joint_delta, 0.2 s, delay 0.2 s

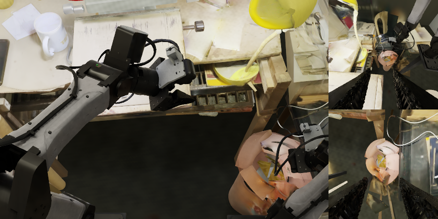R joints -42 114 28 12 -17 -47, 229 -373 -112, 38 3 -93, 13 -99 2, 70. L joints -24 82 59 -26 44 40, 281 -24 191, 14 -83 -54, -99 -15 -3, 49. Camera -114 7 854, 46 3 -89, 2 -100 -2

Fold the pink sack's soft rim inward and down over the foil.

R500486494469517516501 L500500500500500500501
